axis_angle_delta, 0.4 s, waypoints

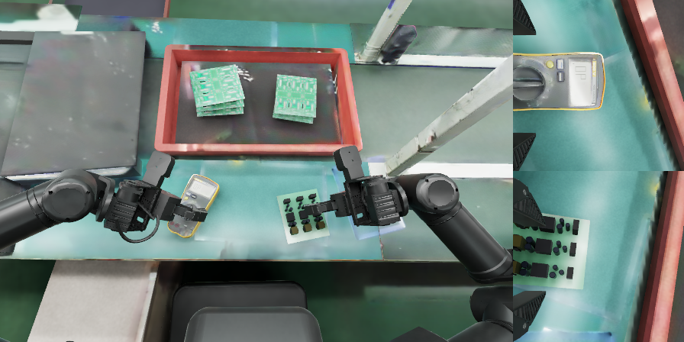R 356 -213 83, 16 25 -95, 31 -93 -19, 79. L 353 155 78, 20 -26 -95, -42 -89 16, 108. Camera 165 7 869, 35 -5 -94, 0 -100 5

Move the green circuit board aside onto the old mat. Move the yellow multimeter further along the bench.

right position: -1.2 2.3 -2.2; rotation: -0.87 0.05 -0.50 9.6; gripper: 4.5
left position: 0.6 -0.5 -1.7; rotation: 0.96 0.29 0.00 9.1
